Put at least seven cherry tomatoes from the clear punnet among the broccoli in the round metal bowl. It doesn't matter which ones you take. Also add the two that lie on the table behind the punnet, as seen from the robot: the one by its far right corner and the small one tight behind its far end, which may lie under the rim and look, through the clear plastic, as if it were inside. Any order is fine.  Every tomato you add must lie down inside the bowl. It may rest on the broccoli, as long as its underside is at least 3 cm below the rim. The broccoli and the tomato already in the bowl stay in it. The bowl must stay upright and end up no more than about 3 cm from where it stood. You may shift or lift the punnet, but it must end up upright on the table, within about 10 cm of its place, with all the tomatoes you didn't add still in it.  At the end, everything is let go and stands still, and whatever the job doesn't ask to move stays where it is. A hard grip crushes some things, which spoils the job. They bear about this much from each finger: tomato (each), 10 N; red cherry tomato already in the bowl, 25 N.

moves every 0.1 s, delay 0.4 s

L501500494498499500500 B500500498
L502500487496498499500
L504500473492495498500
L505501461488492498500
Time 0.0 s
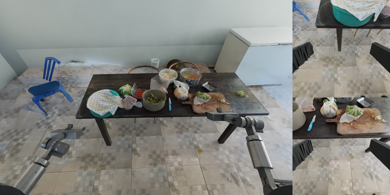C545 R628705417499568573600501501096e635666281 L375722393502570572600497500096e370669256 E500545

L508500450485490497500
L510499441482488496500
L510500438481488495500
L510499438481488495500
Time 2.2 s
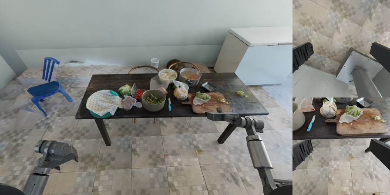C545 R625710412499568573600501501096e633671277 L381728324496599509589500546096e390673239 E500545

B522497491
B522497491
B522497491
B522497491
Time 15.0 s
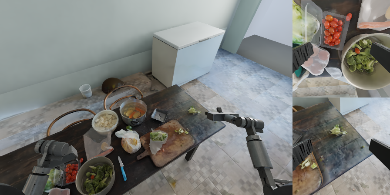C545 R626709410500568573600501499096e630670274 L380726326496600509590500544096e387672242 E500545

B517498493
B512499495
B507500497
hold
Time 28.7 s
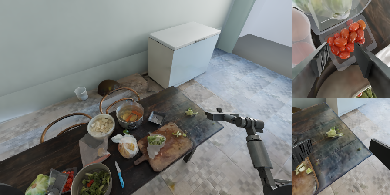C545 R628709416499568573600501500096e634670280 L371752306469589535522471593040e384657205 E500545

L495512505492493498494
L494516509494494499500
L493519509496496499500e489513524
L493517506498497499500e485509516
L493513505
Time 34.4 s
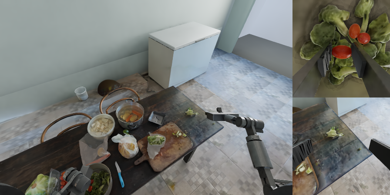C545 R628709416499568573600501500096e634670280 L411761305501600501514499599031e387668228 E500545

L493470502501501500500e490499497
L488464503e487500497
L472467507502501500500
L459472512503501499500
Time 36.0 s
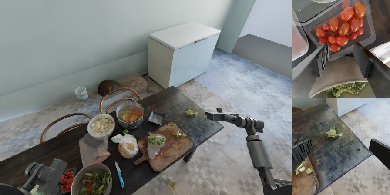C545 R628709416499568573600501500096e634670280 L372754315504599511518489598039e363667228 E500545

L501500502496500501493
L501501504491499502493
L502501509484498503500
L503502512478498505500
L503509513485499504500
L501517505491499502500
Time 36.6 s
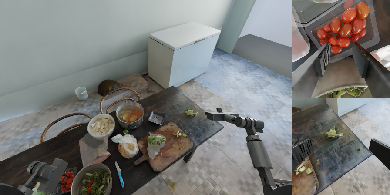C545 R628709416499568573600501500096e634670280 L372754316502600503517496598034e364669235 E500545

L500518498495499501500
L500517498
L499514496
L499511496
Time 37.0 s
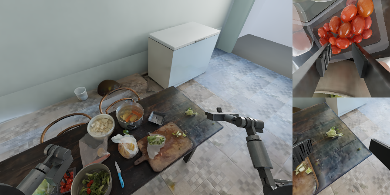C545 R628709416500568573600501500096e634670280 L373759318497597478515523596033e368672254 E500545

L500508497
L500504499
hold
hold
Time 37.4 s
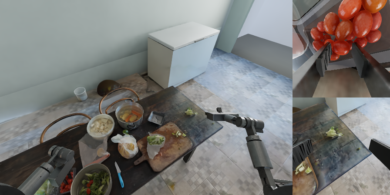C545 R628709416499568573600501500096e634670280 L372765317497597477514523596033e368673256 E500545

hold
hold
L500500500500500500495
L500500500500500500495
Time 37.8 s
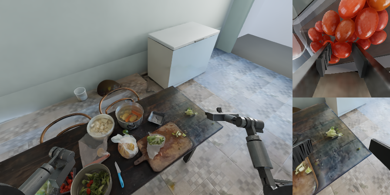C545 R628709416499568573600501500096e634670280 L372766316497597477514523596033e368673256 E500545

hold
hold
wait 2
L500497501
L500494501
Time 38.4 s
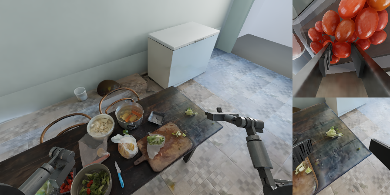C545 R628709416499568573600501500096e634670280 L372766316497597477514523596029e368673256 E500545

L501486503
L502480505501501499500
L507473504502502499500
L511468500502502500500
L512472499503503499500
L512475499503503499500
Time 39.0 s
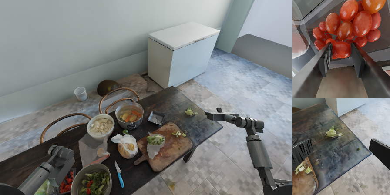C545 R628709416499568573600501500096e634670280 L373761318497597477515523596029e368673255 E500545

L508483499
L505491500
L503495500
hold
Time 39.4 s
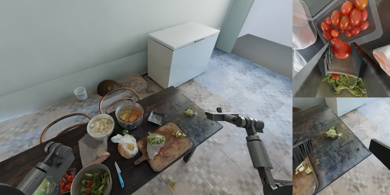C545 R628709416499568573600501500096e634670280 L377747318497598481520519596029e369672253 E500545

hold
hold
L504496499501501500500
L507492499502502499500
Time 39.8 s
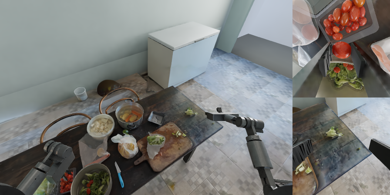C545 R628709416499568573600501500096e634670280 L379745318497598482520519596029e370672252 E500545

L519488498504504499500
L530485497505507499500
L544490495506508498500
L554496495508509497500
L550513494507508498500
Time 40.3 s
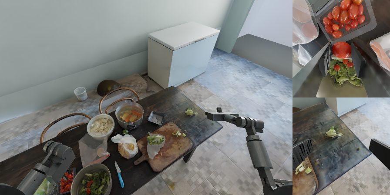C545 R628709416499568573600501500096e634670280 L383742318497599486523515596029e372672249 E500545

L543528494506507498500
L529533495504506499500
L517535496502504500500e508498493
L510529497502502499500e507499496
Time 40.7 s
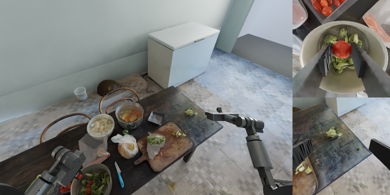C545 R628709416499568573600501500096e634670280 L404741316499600497536503593029e378672243 E500545

L506523498
L503516499500501500500
L502509499
L500504499
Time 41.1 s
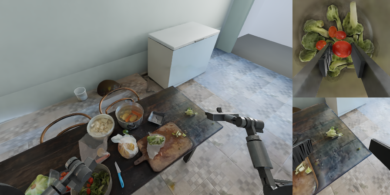C545 R628709416499568573600501500096e634670280 L414756315501600503542497591029e382671240 E500545

L500500500
hold
hold
L500496500500500500511
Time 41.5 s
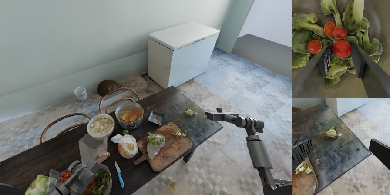C545 R628709416499568573600501500096e634670280 L414761315501600503542497590029e382671239 E500545

L500492500500500500511
L498483500
L497475500500501500500
L492466499499503500500
L486458499498504500500
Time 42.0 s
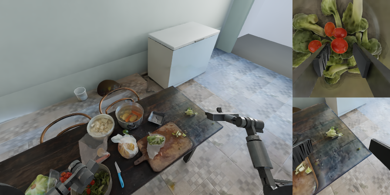C545 R628709416499568573600501500096e634670280 L414759315501600503542497591040e382671239 E500545

L468464500496506501500
L452470501494508501500
L442486501494509500500
L437501501495510501500e465498507
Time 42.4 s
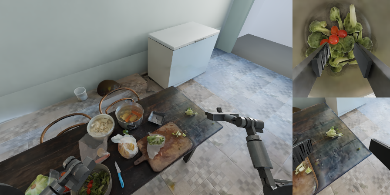C545 R628709416499568573600501500096e634670280 L411744314501600500546499589040e379671240 E500545

L444518500495509502500e471497505
L454532499495507501500
L468532499496505501500
L481531499497504501500
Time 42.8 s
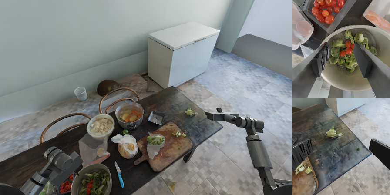C545 R628709416499568573600501500096e634670280 L386737314499600491559508581040e367671244 E500545

L489521500
L494512500
L498506500
hold
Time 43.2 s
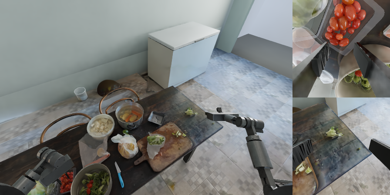C545 R628709416499568573600501500096e634670280 L372751314497599485565513575040e358670246 E500545

hold
hold
L499504499500499500483
L499509497500499501483
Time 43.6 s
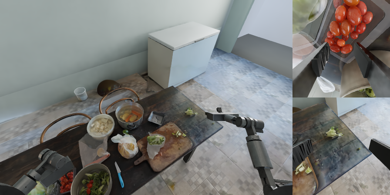C545 R628709416499568573600501500096e634670280 L371755314497599485566514574040e357670247 E500545

L500515495501498501495
L500520495501497501500
L499518495
L500516496
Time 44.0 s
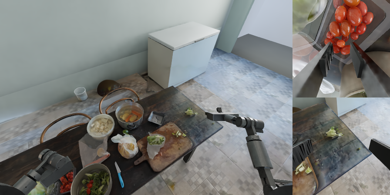C545 R628709416499568573600501500096e634670280 L370756313496599485565514575024e358670246 E500545

L500513497
L499510498
L500506499
L500503499
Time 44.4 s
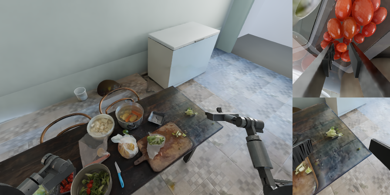C545 R628709416499568573600501500096e634670280 L370765312496599486563514577024e359670245 E500545

hold
hold
hold
hold
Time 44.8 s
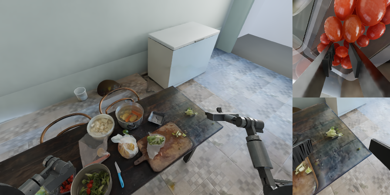C545 R628709416499568573600501500096e634670280 L370768311496599486563514577023e359670245 E500545

L500500500500500500495
L500500500500500500495
hold
hold
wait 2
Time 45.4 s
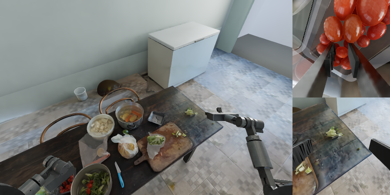C545 R628709416499568573600501500096e634670280 L370768311496599486563514577019e359670245 E500545

L500497501
L501493501
L501486502
L501480503
L506473504501501500500
L510468504502502500500
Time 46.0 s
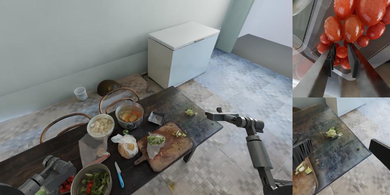C545 R628709416499568573600501500096e634670280 L370766311496599486563514577019e359670245 E500545

L510471503
L510475502501502499500
L507483502
L504490501
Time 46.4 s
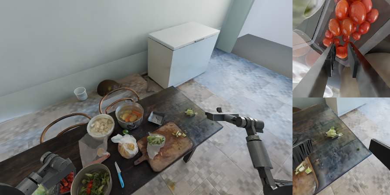C545 R628709416499568573600501500096e634670280 L373755313495599487564513576019e359670245 E500545

L502495500
hold
hold
hold
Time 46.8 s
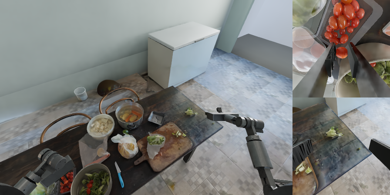C545 R628709416499568573600501500096e634670280 L376747313496599488566512574019e359670244 E500545

L504495501501501500500
L508490502502502500500
L520486504502504499500
L531482507503506498500
L546487511505508498500
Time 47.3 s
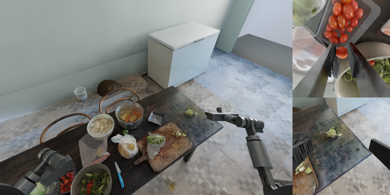C545 R628709416499568573600501500096e634670280 L376745313496599489566511574019e360670244 E500545

L558493513505509498500
L556509512504508498500
L550524512504507498500
L534532508503506499500
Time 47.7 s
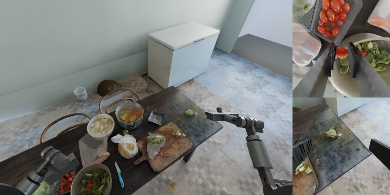C545 R627709416499568573600501500096e634670280 L390739316497600494573506568019e366671246 E500545

L521536505502504499500e513500501
L513531502501503499500e510500500
L508525500
L504517501
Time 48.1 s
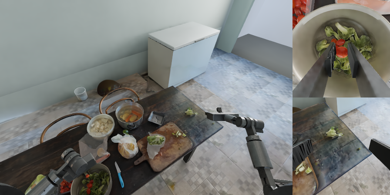C545 R628709416499568573600501500096e634670280 L411748321499600501580500560019e375672249 E500545

L502509501501501500500
L501504500
hold
hold
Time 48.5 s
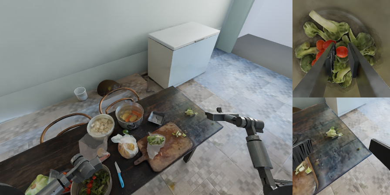C545 R628709416499568573600501500096e634670280 L415759322500600502582499558019e378672249 E500545

hold
L500496500500500500521
L500492500500500500521
L498483501499500500505
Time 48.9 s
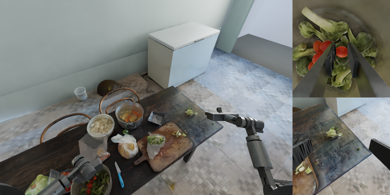C545 R628709416499568573600501500096e634670280 L415760322500600503582498557019e378672249 E500545

L496475501498501500500
L488466503495503501500
L481460505492504501500
L465468510488505501500
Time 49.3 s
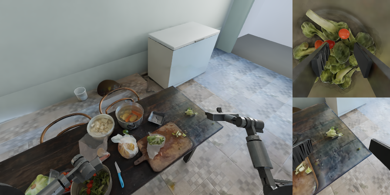C545 R628709416499568573600501500096e634670280 L415756322500600502582499557040e377672250 E500545

L448476513484507502500
L441488516484508502500
L438499516484508502500
L442512513484507503500
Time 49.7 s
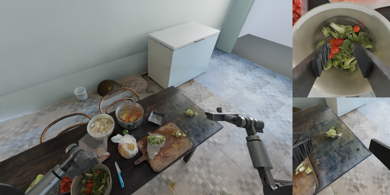C545 R627709416499568573600501500096e634670280 L405742323498599487586508551040e374672259 E500545

L449523512484507503500e489489543
L464525509488505502500e498490535
L478525508492503501500
L486519503495503501500
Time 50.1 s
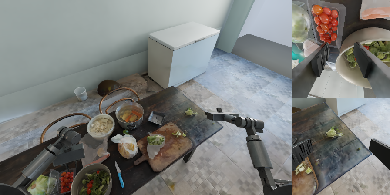C545 R628709416499568573600501500096e634670280 L379742328491592462591523535040e366670279 E500545

L493511502497502500500
L498505500
hold
hold
